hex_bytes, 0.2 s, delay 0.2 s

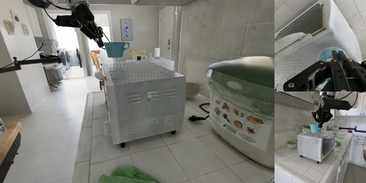R -168 21 651, 45 87 -19, 36 2 93, 9. Camera 309, -1 37 93, 100 4 0

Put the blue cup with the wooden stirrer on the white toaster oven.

7F07CC86F7FA80080EFFF
